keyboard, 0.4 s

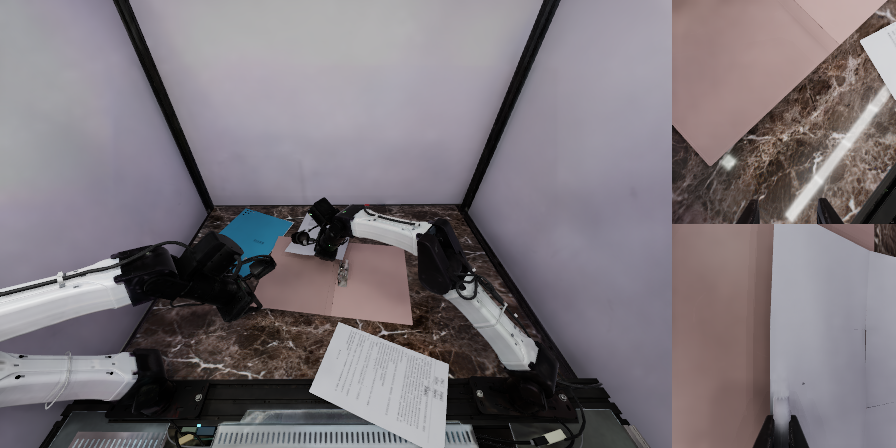R -59 623 576, -35 87 34, 18 -29 94, 8. L -200 524 327, 38 87 31, 64 0 -76, 31. Camera 675, 0 65 76, 100 1 0

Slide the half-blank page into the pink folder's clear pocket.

R> x8
